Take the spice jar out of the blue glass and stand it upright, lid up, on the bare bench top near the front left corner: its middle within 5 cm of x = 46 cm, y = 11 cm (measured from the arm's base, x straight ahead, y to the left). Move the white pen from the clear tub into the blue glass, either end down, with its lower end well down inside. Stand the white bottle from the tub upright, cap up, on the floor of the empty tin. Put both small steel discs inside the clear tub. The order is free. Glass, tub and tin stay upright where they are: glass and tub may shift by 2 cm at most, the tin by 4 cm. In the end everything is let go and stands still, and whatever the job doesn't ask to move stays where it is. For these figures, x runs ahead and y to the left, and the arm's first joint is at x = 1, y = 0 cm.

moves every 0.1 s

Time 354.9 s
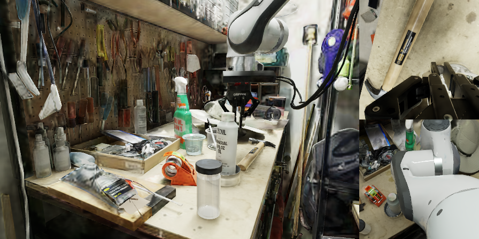C510 R546538436500600504401500514014e607419345

R474502583496492500490
R478508561496493500490
R481515542496494501490
R485524521496496501490
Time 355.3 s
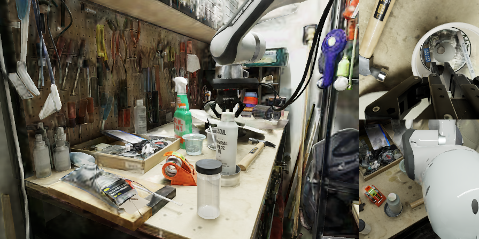C510 R543544455502600503400502509014e595428358

R488528507496497502490
R489522501497498502490
R489514500498498503490
R489501500499498504490
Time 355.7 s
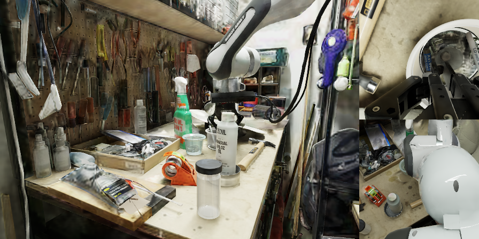C510 R542555456504600500400504508014e591433363

R489492500499498505490
R489487500500498505490
R490487499499498505490
R491488498499498504490
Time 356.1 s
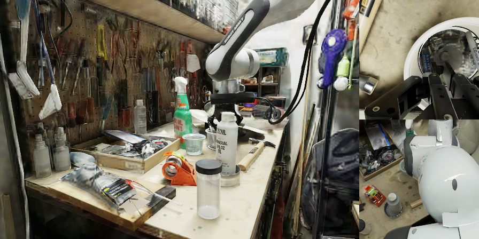C510 R542555456503600501400503508014e590434363

R491488498499498504490
R493488498499499503490
R495490497
R498492496
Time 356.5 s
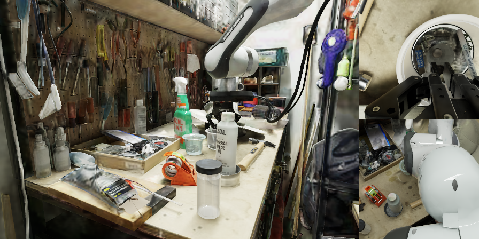C510 R539553457500600501400500507014e590434363

R501495495
R502497495
R503499495
R502500496
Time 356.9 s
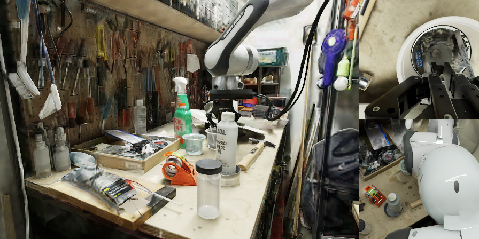C510 R539552457500600500400500507014e591433362

R502501497
R502501498
hold
hold
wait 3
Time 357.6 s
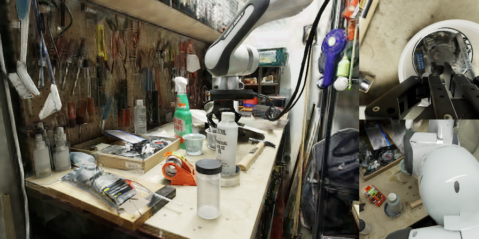C510 R540552456500600499400500507014e591433362

hold
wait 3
R500500501501500500514
R500501501501500500509
R499501501501500500509
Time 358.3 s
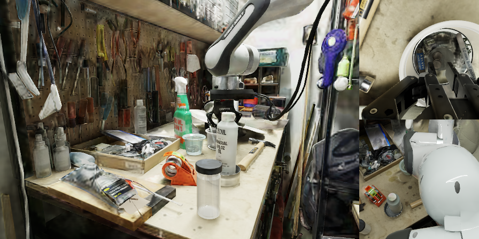C510 R540552456500600499400500507021e591433362

hold
R499494502
R500488502
R500471502
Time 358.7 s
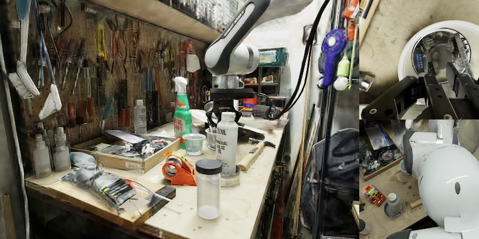C510 R539551456500600500400500507022e592432361

R501455502
R495443507500496499500
R489435514499493498500
R480440526500487497500
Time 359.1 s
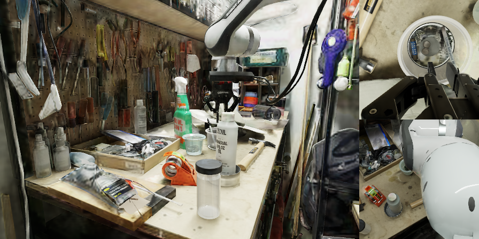C510 R537534457497600500400497503022e594429359

R474449536500483497500
R475470537500483496500
R477490537500485496500
R484511530499490496500
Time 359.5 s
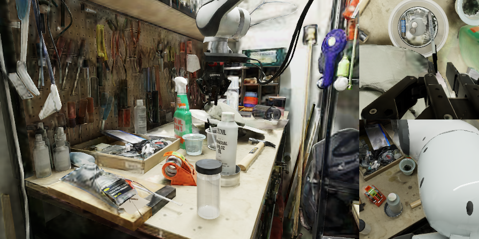C510 R530521463497600501401497489022e593431361

R490522524499494496500
R495521517499496497500
R497514513499498497500
R498506511
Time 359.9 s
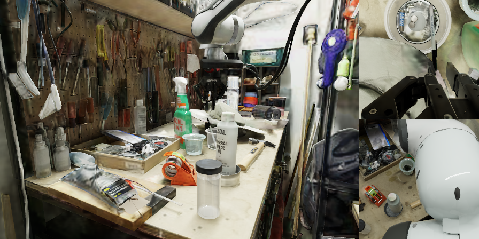C510 R528526467499600501401499485022e589436365

R498502510
R499502509
R500503508
R500504507
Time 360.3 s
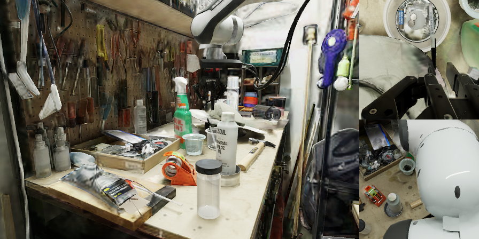C510 R528527468499600500401499485022e589437366

R500503506
R499501504
R499499502
R499498500
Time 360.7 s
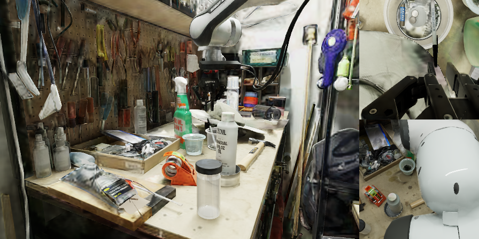C510 R528527469500600500401501484022e588439367

R500498499
R501498498
R501499498
R501499498
R501499498
R501499498
R501499498
R501500498
R501508498496500500500
R501516498493500499500
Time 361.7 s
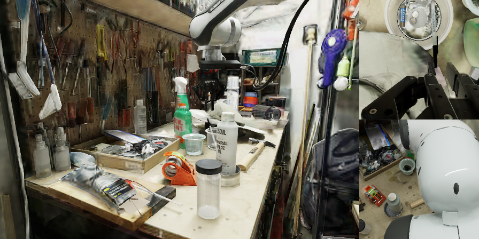C510 R528528468501600499401501484022e588439368

R500527499491500499500
R497537502491500500500
R493536504493500501500
R491531504495500503500
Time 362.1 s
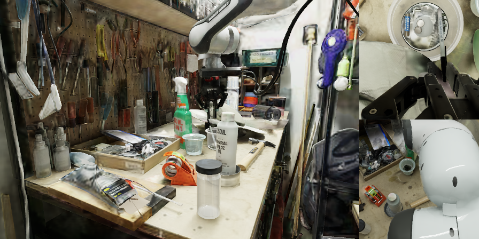C510 R531536467505600492401503484022e587443371

R490519504497500503500
R490509503498500504500
R491504504499500504477
R492504503499500504477
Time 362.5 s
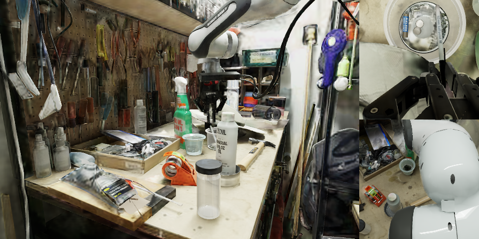C510 R530539467505599490401503484014e586445373

R492504503499500503481
R492504504499500503491
R493504504499500503495
R495504504500500502495
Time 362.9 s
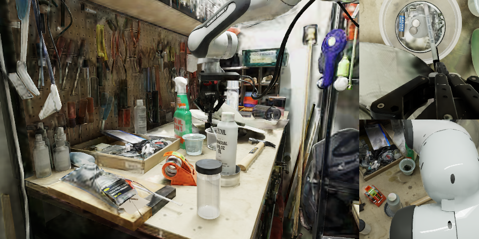C510 R528539468502599490401500484000e586445373

R498497503
R499488502
R501466503
R503448503
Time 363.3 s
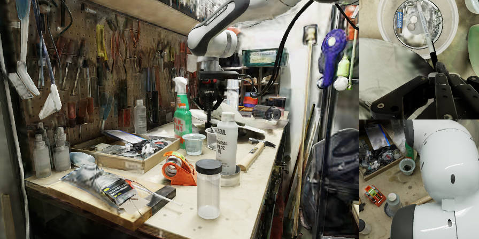C510 R527536469501599490401500484000e586446374

R507443500
R510444496
R521452478500498499500
R530459463500496498500
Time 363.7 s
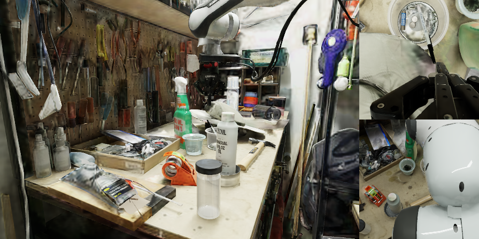C510 R528521469499600490401498483000e588442372

R529471445502487496500
R526480430503478495500
R508491425506467494500
R492500425508459494500
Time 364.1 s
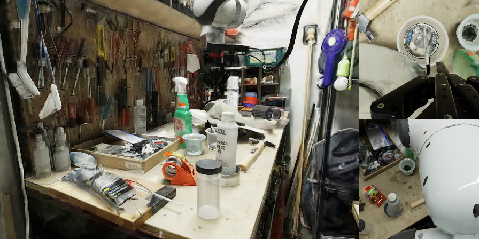C510 R530515455504600492408501462000e593432362

R475506435510454494500
R465509446510452494500
R455509461510451495500
R449509473511450495500
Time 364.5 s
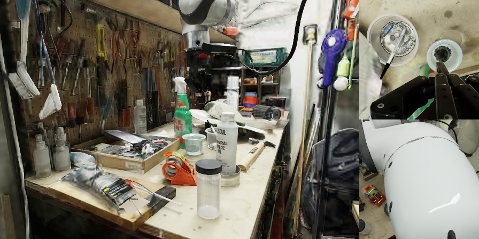C510 R516517439510600502437508423000e591428353

R443508482511450495500
R438508487511450495500
R440508493510455495500
R443506497510460496500
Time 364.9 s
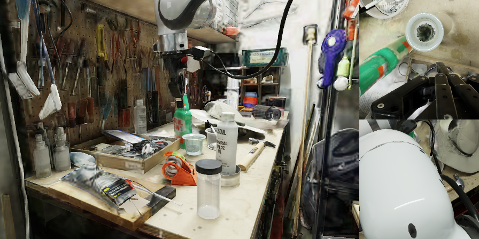C510 R497520433509599514480516403000e586431352

R459508502508472497500
R473509504507481497500
R486506506505489498500
R492502506505493499500
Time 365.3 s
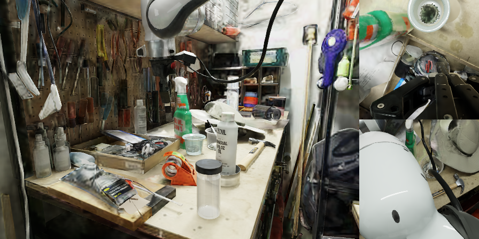C510 R489523433508598518498518402000e581434354

R495498505505496500500
R497496504505497500500
R498495503505497500500
R498496503504497500500
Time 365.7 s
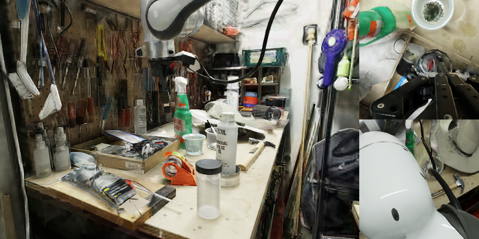C510 R489523434507598520500520402000e581435354

R499497500503498499500
R500498499
R501498498
R502498499
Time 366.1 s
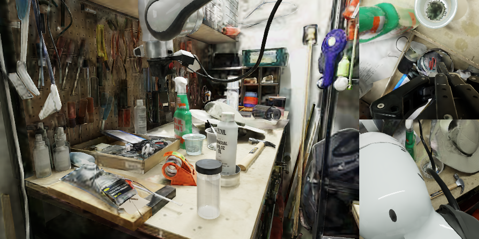C510 R488523434508597522502522402000e580435354

R502499499
R503499500
R503499500
R503499500
R502499499
R502499499
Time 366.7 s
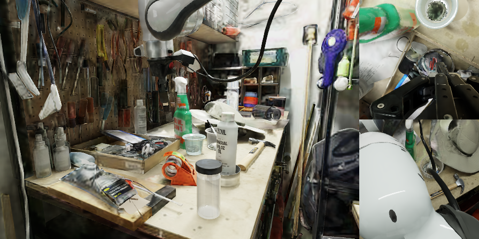C510 R488523434508597522502522402000e580435354

R502500498
R502500498
R502501498
R501501498
hold
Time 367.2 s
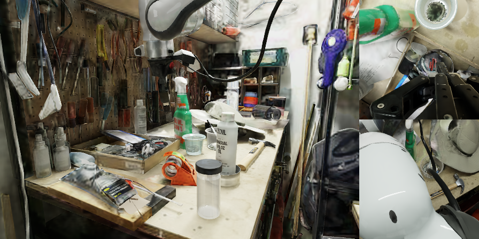C510 R488523434508597522502522402000e581434353

hold
hold
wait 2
R507501500500504502520
R514501499500507503520
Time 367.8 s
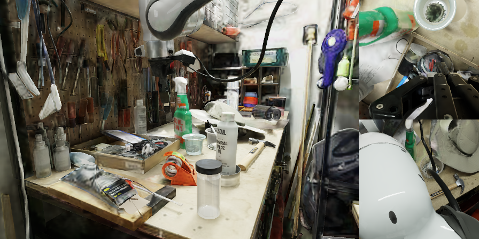C510 R489523434508597522500522402008e582433353

R532504498500517507517
R547506497499525510507
R562508501498535514500
R572509503497541517500
